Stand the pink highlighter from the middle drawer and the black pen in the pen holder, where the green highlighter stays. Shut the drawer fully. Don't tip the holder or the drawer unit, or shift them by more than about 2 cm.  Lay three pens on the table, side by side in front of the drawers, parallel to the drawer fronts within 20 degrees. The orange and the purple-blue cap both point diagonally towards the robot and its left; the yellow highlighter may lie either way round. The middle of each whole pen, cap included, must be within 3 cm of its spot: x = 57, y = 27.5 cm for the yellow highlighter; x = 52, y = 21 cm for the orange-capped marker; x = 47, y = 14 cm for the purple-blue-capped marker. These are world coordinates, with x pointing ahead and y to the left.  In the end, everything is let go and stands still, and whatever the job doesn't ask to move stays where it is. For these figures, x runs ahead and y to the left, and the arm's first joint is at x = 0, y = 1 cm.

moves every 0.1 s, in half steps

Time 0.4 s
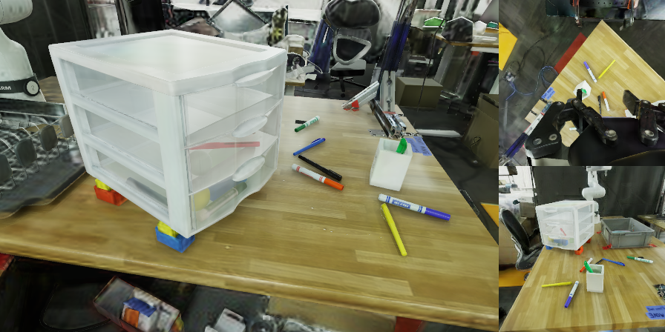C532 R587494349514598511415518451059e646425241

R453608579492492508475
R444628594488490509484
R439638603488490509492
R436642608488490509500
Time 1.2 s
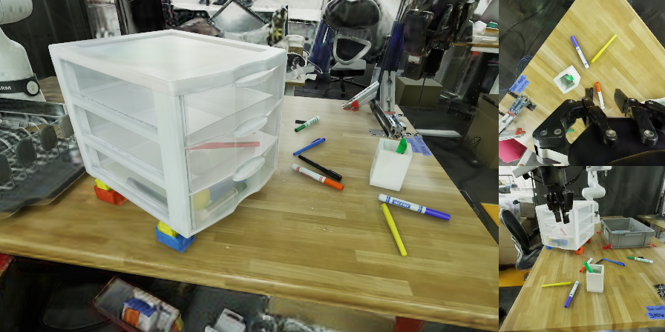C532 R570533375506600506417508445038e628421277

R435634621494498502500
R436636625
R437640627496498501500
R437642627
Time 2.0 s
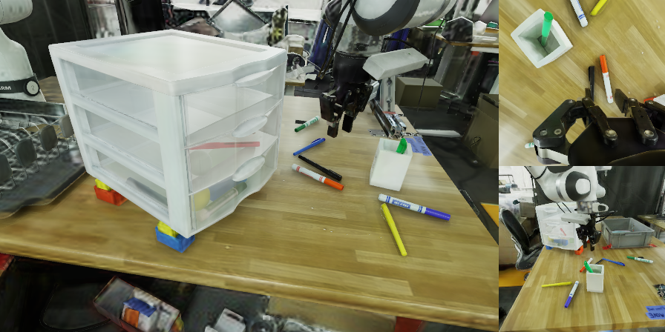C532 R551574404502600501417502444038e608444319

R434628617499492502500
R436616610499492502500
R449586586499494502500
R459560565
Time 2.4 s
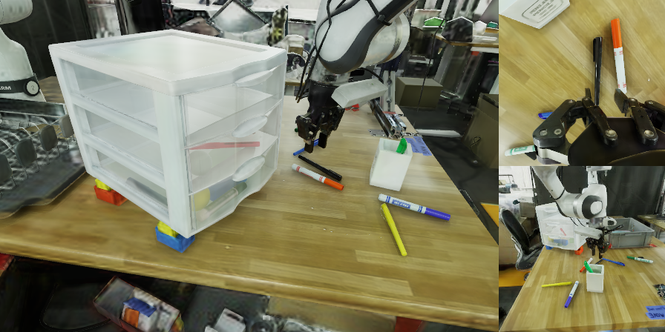C532 R544591416500600501418500442038e602462331

R472530541
R481508524
R489498513
R494494508
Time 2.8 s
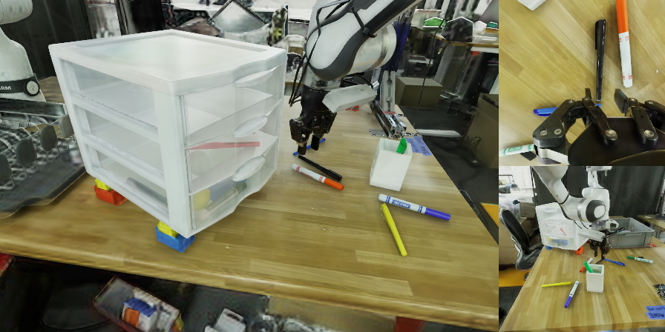C532 R541593420499600501418500442038e600467333

R497496503497496497500
R499498502497496497500
hold
hold
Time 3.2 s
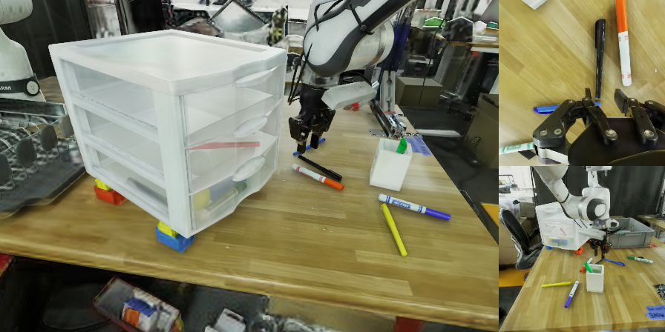C532 R541593420500600500419500441038e600468333

hold
hold
hold
hold
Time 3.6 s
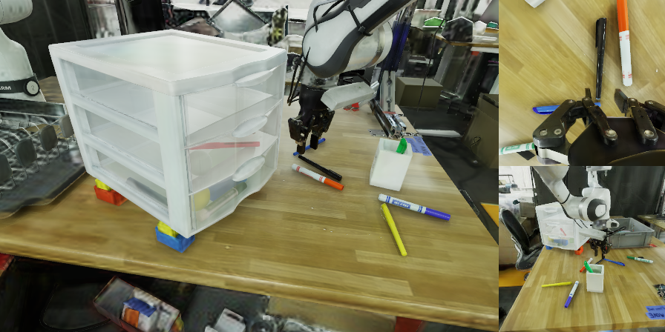C532 R541593421500600500419500441038e599469334

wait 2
R502508499
R502516499
R502534499500498500500
R500550500
R499548504
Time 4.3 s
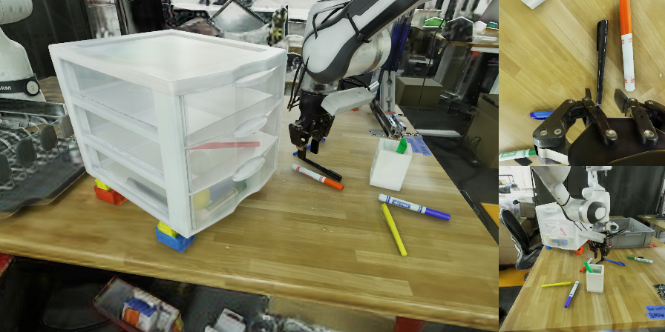C532 R541596420501600499420500440038e599470334

R496544507
R494528510503498503495
R493514512503500503495
R493504512505500503492
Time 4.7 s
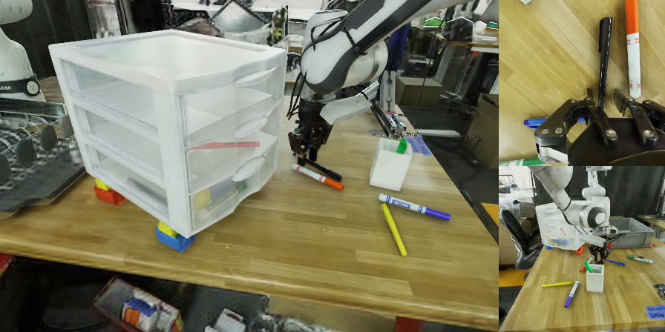C532 R541601420501600498420500440033e599474335

R494502510503500503495
R496504507503500503491
R496504507503500503495
R497504505503500503474
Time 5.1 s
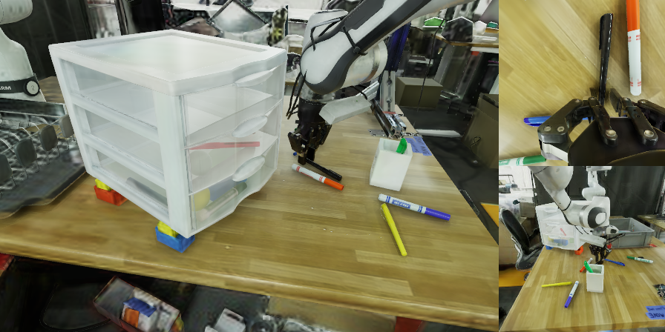C532 R541601420501600499420500440022e599474335

R499502504502500501477
R501502502501500502480
R501502498500500500489
R501488498500500500490
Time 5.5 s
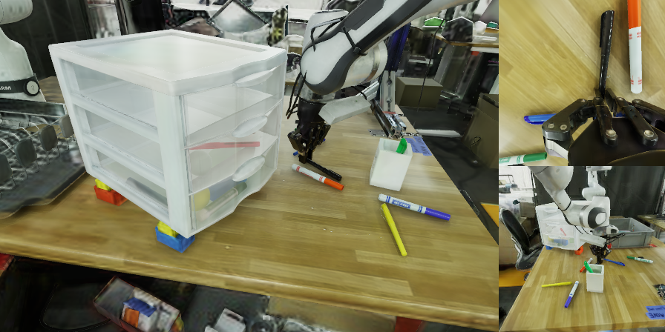C532 R541601421500600500420500440010e599474335

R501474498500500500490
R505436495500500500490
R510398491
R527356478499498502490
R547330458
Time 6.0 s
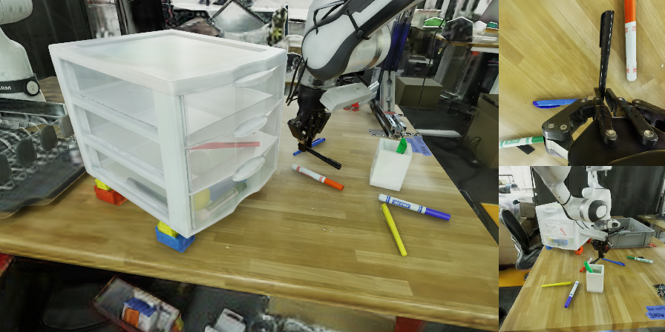C532 R540594423499600503420501439010e599470334

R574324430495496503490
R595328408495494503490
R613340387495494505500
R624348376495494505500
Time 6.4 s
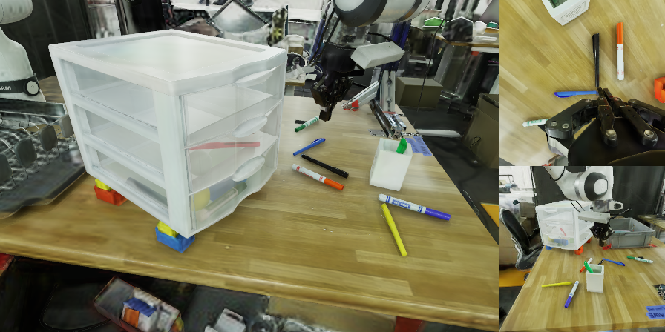C532 R550568419496600503423499437000e609450325

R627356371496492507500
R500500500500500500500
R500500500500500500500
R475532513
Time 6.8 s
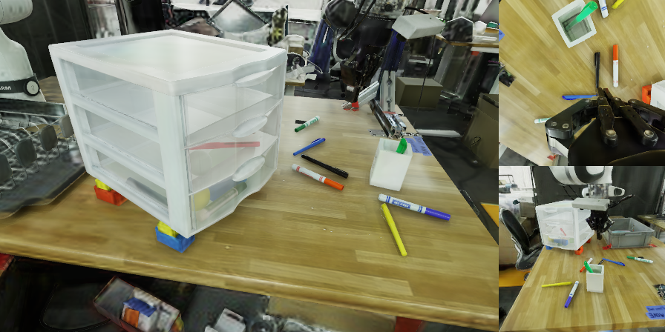C532 R559556413494600503424498435000e616438316

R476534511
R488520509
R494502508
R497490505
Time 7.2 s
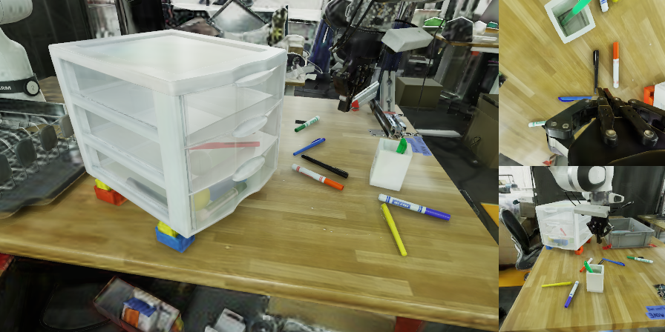C532 R557562414494600502424497435000e614442320

R499488502
R500490500
R501494496
R502496493
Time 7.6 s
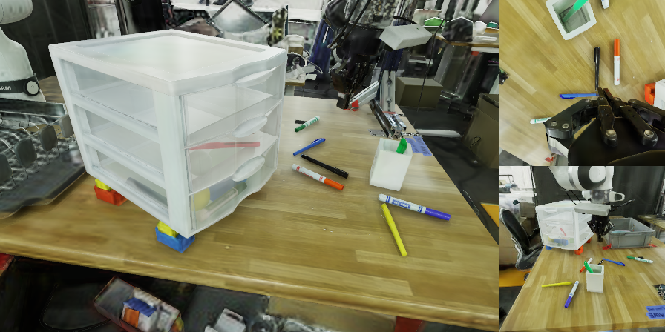C532 R556561415494600503424497435000e614442320

R504498493
R504498493
R505498495
R503496497
